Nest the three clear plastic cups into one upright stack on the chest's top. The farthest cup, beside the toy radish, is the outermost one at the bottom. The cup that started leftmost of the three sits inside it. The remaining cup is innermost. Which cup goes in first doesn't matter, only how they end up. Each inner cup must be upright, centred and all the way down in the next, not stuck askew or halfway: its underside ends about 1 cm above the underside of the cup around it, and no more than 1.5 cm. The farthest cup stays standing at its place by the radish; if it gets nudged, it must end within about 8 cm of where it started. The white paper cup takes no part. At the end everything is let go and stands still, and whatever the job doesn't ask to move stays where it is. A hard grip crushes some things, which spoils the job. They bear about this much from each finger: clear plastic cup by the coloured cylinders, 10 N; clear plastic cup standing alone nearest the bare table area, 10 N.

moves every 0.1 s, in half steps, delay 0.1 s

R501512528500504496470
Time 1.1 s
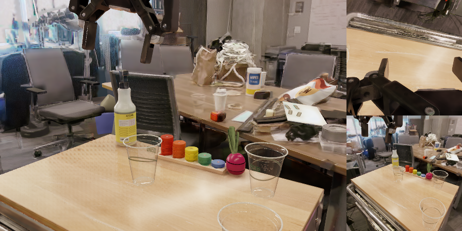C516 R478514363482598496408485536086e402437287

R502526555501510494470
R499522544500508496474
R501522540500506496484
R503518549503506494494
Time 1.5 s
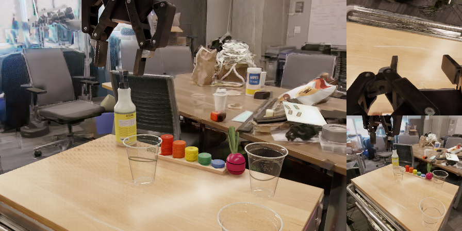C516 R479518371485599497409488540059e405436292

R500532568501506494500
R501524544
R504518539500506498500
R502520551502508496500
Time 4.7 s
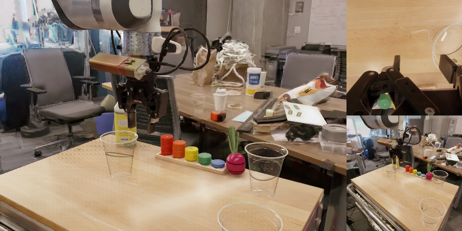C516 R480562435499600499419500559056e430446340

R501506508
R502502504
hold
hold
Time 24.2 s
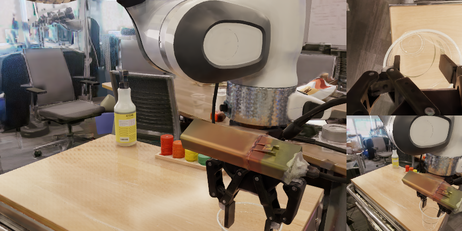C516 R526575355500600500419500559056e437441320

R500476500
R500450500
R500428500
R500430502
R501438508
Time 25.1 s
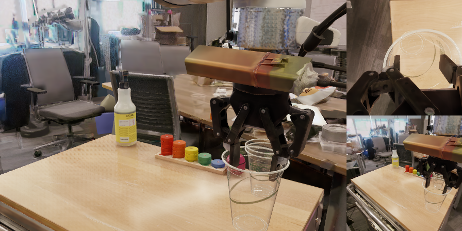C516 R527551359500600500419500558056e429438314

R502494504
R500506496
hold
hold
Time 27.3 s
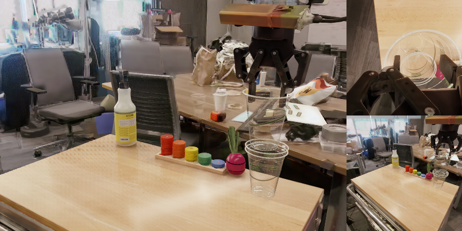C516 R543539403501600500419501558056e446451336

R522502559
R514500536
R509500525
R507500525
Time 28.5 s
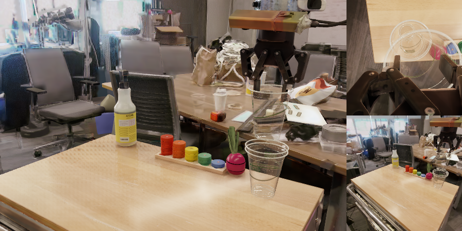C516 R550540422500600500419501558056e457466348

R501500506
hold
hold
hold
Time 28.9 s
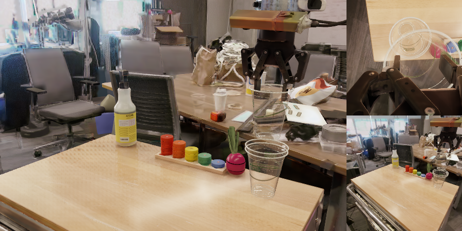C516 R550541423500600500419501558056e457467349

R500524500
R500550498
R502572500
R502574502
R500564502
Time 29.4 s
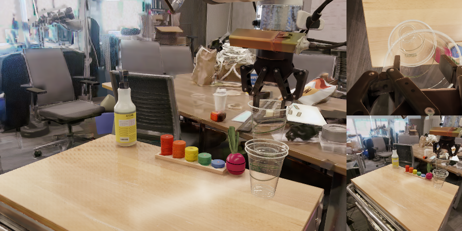C516 R550551423500600499419500559056e458468350

R500546500
R500538500
R502534502
R502536502
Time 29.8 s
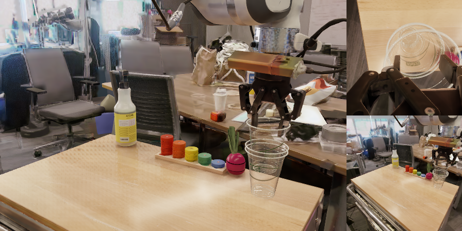C516 R550561423500600499419500559056e459470351

R502530502
R500520502
R500516502
R502518502
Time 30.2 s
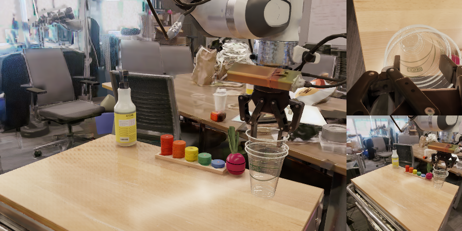C516 R550566423500600500419500559056e459471351

R502516500
R500516500
R500516500
R502510502
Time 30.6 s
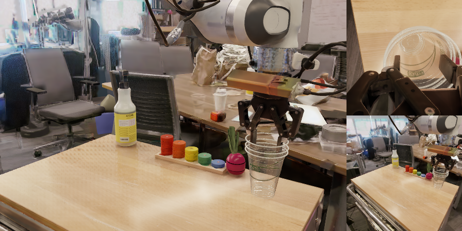C516 R550570423500600499419500559056e460472352

R502504502502500500491
R502500502502500500491
R500502500500500500493
hold
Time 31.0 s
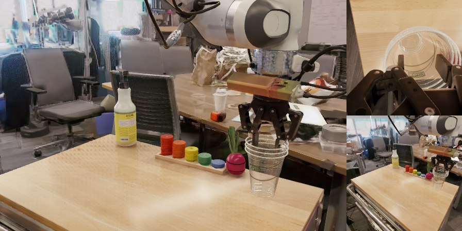C516 R550570423500600500419500559047e460472352

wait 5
R500466500
R500432500
R491404491500500502539
R486408482500500502539
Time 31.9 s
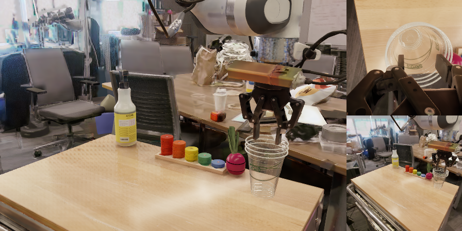C516 R550564423500600500419500559047e459471351

R476424465500498502536
R465432454500498500527
R474462467500500500517
R489490489500500500508
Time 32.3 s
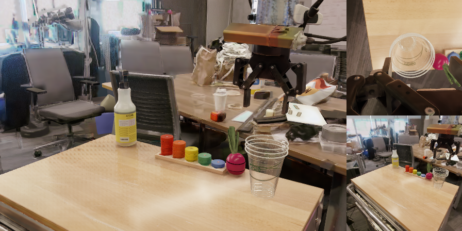C516 R545545416500600500419499558083e453461345

R504512504
R504506502
R500494500
R496496500
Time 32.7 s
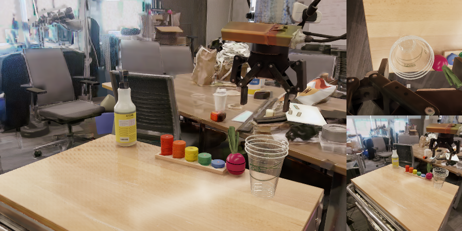C516 R545546416500600500419500558086e452459344

hold
hold
hold
hold
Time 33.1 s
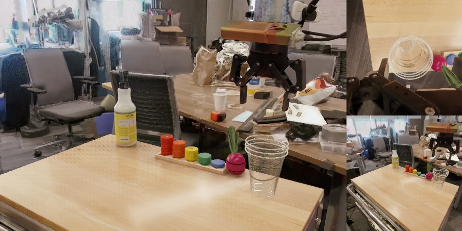C516 R545546416500600500419500558086e452459344

hold
hold
hold
hold
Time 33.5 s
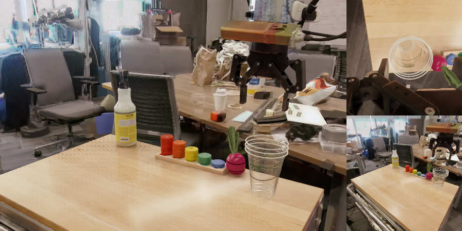C516 R545546416499600500419499558086e452459344

hold
hold
hold
hold
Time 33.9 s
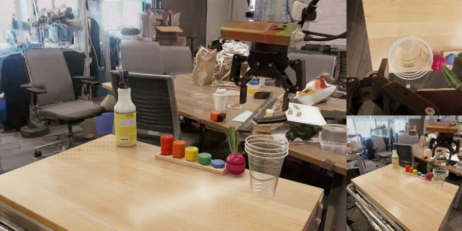C516 R545546416499600500419499558086e452459344

hold
hold
hold
hold
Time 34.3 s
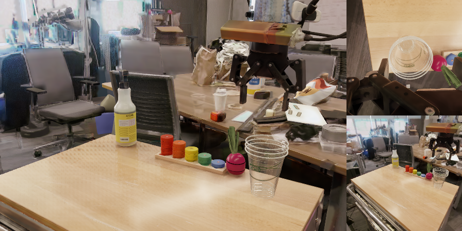C516 R545545416499600500419499558086e452459344

done
